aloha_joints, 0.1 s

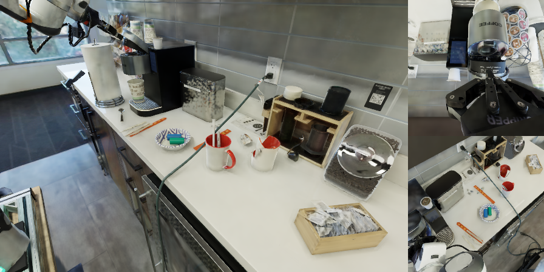R joints 27 13 23 -93 -62 131 78, 601 485 379, 80 2 -59, -3 100 0, 0. Camera 242 -586 515, 53 65 -54, 78 -63 1
[0.475, 0.221, 0.398, -1.625, -1.080, 2.292, 1.353, 0.00]

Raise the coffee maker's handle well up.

[0.425, 0.338, 0.416, -1.410, -0.910, 2.303, 1.130, 0.00]
